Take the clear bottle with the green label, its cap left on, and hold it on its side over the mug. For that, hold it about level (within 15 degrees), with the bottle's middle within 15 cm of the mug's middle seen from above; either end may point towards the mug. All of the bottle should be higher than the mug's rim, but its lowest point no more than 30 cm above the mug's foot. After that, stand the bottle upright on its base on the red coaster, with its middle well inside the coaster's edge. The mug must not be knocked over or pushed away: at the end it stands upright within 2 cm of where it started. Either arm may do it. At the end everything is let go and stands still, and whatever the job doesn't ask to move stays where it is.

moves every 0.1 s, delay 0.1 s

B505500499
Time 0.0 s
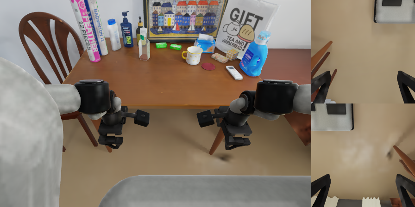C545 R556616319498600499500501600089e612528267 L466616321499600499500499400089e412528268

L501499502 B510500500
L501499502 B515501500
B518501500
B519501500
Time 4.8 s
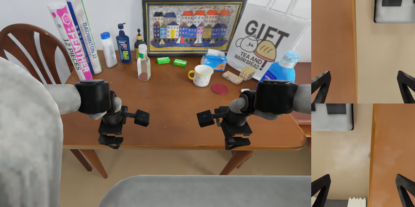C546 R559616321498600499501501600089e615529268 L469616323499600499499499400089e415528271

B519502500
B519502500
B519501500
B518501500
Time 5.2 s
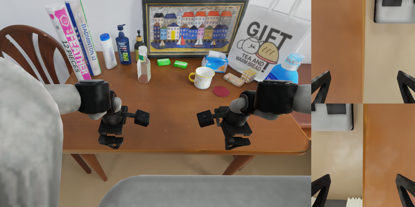C546 R561618321498600499499501600089e617530269 L470618322499600499500499400089e417530269

B518501500
B518502500
B519502500
B519502500
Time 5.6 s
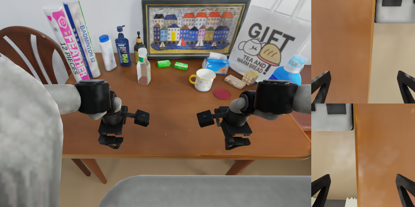C546 R559616325498600499500501600089e616529273 L469617326499600499500499400089e415528273

B519502500
B519502500
B519502500
B519502500
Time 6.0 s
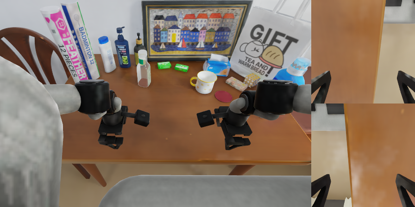C546 R557619325498600499500501600089e613531273 L466619326499600499500499400089e413531273

B519501500
B519501500
B519501500
B519502500
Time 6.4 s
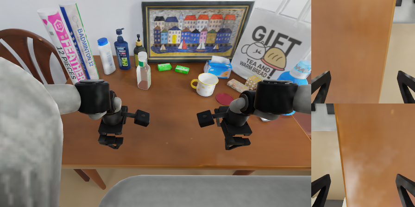C546 R559615321498600499499501600089e616528270 L469615322499600499501499400089e416527268

B519502500
B519502500
B519502500
B519502500
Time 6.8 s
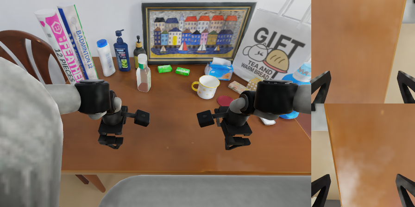C547 R557613317498600499500501600089e613525265 L467613318499600499500499400089e413525265

B519502500
B519502500
B519501500
B519501500
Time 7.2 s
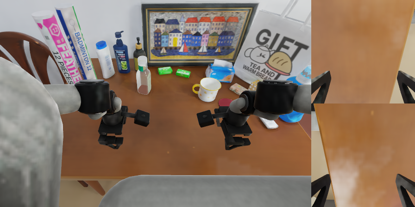C546 R557615321498600499499501600089e614528270 L467616322499600499501499400089e413528268

B519501500
B519502500
B519502500
B519502500
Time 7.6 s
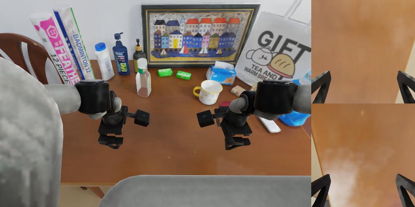C546 R558616322498600499498501600089e615528271 L468616322499600499502499400089e415528269

B519502500
B519502500
B519502500
B519501500
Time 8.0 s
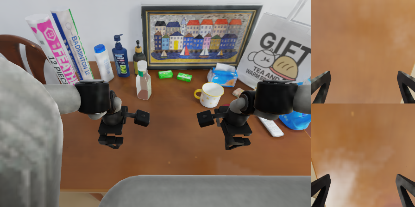C546 R558615322498600499498501600089e615527271 L468615322499600499502499400089e415527268

B514501500
B509501500
hold
hold
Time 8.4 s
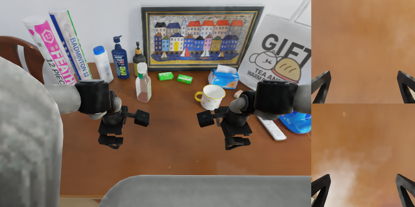C546 R559618321498600499500501600089e615530269 L468618323499600499500499400089e415530270

hold
hold
R497499505501501503500
R494498511501502506500
R488498521502503512500
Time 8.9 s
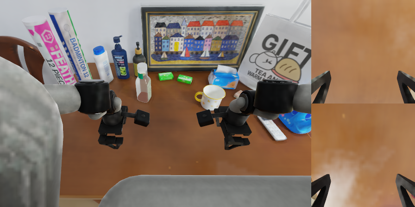C546 R557617322495600499501501600089e615531269 L468618322499600499500499400089e415530270

R486499528503505515500
R484500530503506517500e499504505
R482501529503506517500e498505507
R488498519502503510500
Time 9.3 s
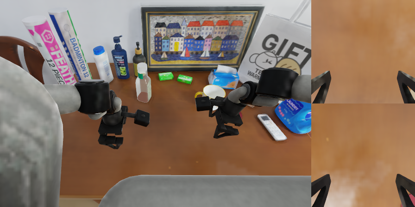C546 R551617332474597503508499600089e615533270 L468618322499600499500499400089e415530270

R485495522503503510500
R480498525503504514500
R486500521503504511500
R485501519502503511500
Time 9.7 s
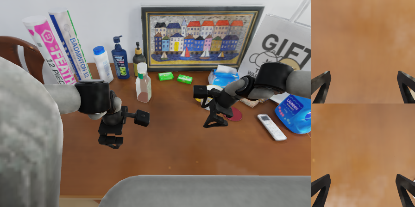C546 R545615342460591510513495599089e615537273 L468618322499600499500499400089e415530270

R480500525502504514500
R484499523502504511500
R482500520502503511500
R478499526503504514500
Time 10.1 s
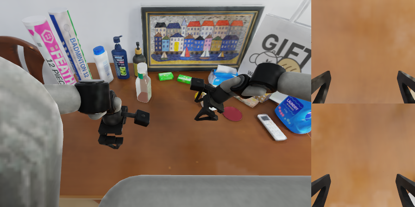C546 R539615350446583514518495598089e613544276 L468618322499600499500499400089e415530270

R483500524503504512500
R480501520502503512500
R477500525502504513500
R480499525502504512500
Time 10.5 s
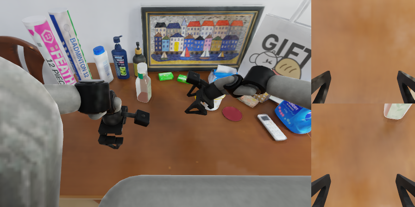C546 R531615360434573520524495597089e610552280 L468618322499600499500499400089e415530270

R478499523502504512500
R477500526502504513500
R478500524502504512500
R477500522502503512500
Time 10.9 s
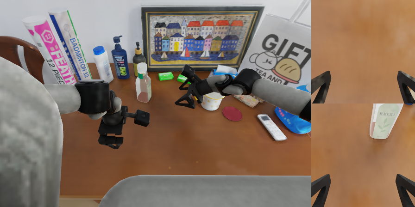C546 R523614370424560525529497596089e605561284 L468618322499600499500499400089e415530270

R478499522502504512500
R481499521502504510500
R484500516502502508500
R489500514502502507500
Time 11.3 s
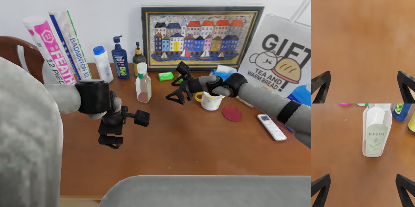C546 R515614378417548530533499594089e598569288 L468618322499600499500499400089e415530270

R492500511501502505500
R493501509501502504500
R494500508501501503500
R496500506
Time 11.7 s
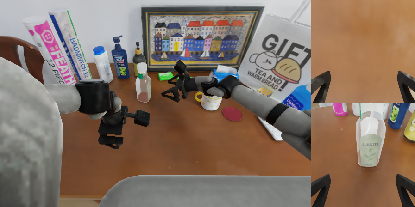C546 R511614382415542533536500593089e594573289 L468618322499600499500499400089e415530270

R497500506501501502500
R497500506
R498501505501501502500
R497501505
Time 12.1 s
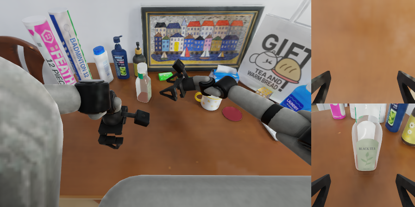C546 R509614385414539534537500593089e591575290 L468618322499600499500499400089e415530270

R499500505501501502500
R500500503
R501500501
R501502500
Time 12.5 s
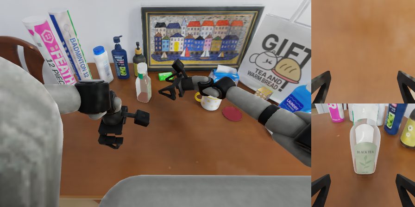C546 R508614386414537535538500593089e590576291 L468618322499600499500499400089e415530270

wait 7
R492503505
R484507509500499500500
R471506511
R464503513500497500500
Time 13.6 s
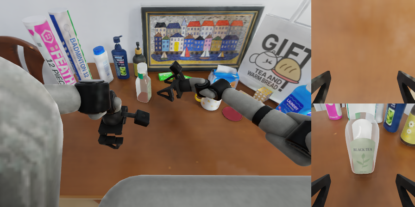C546 R506618388415538535538501592089e586577293 L468618322499600499500499400089e415530270

R465498513501497500500
R469494512
R475495509
R479496507
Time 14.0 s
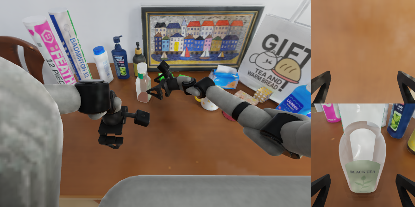C546 R494620393414538534537500593089e574577298 L468618322499600499500499400089e415530270

R483495506
R486495505
R490495504
R492496503
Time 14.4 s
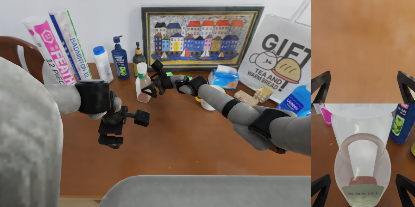C546 R488620395414538534536500593089e568577301 L468618322499600499500499400089e415530270

R493496503
R493496502
R493496502
R494496503
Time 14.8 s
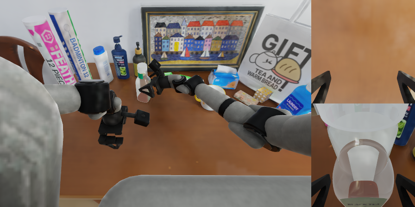C546 R486620396414538533536500593089e566576302 L468618322499600499500499400089e415530270

R494496503
R494496502
R496496501500499500460
R499496500500499500460
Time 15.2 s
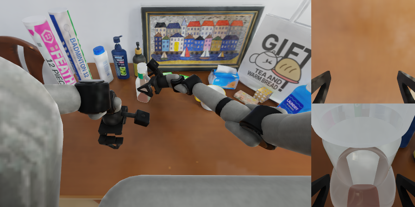C546 R484620397414538533536500593082e564576302 L468618322499600499500499400089e415530270

R500496501500499500460
R500497501500499500460
R500497501501500500460
R499497500501500500460
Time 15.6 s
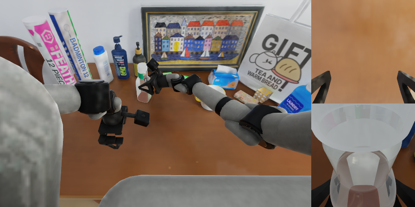C546 R484620397414538533536501593062e563575303 L468618322499600499500499400089e415530270

R500498500
R499498500
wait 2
R500489500
R500479500
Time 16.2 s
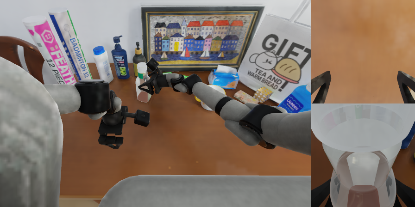C546 R484618397413538532535500594062e564575303 L468618322499600499500499400089e415530270

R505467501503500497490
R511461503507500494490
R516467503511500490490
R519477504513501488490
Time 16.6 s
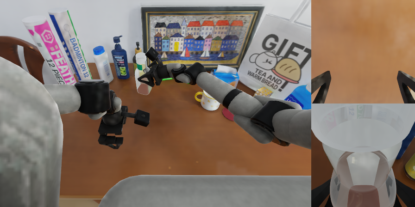C546 R485604396414539534533491594060e570572303 L468618322499600499500499400089e415530270

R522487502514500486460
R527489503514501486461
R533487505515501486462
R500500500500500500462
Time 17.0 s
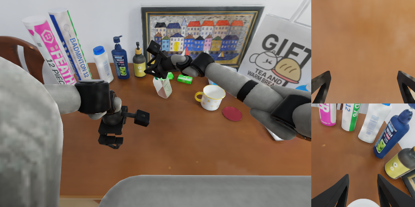C546 R492597396421546541528468590038e578566302 L468618322499600499500499400089e415530270

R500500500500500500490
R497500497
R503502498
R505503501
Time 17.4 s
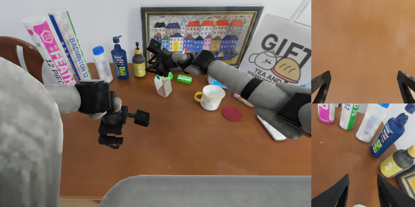C546 R492595396421546541527465590038e580565302 L468618322499600499500499400089e415530270

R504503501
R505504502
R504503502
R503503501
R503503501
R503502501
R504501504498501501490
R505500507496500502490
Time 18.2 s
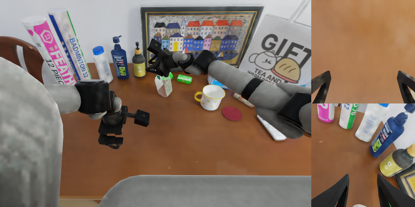C546 R493595397422546542527464589038e580564302 L468618322499600499500499400089e415530270

R508498513492500504490
R507497514490499506490
R507497516489500507490
R504497514490499507490
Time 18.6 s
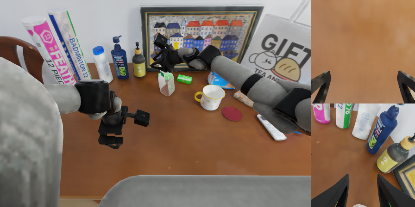C546 R498594403420546539530474592038e578563304 L468618322499600499500499400089e415530270

R500499508493499505490
R499498506494499504490
R499497506494499504490
R499498505494499504490
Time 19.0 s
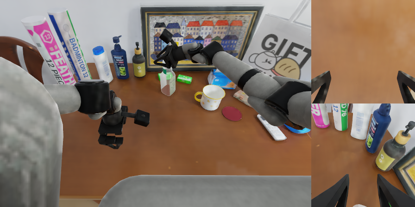C546 R501594408418545535532485594038e573561306 L468618322499600499500499400089e415530270

R497498504496498504490
R495498502497498503490
R495499502497498503490
R495498502497498503490
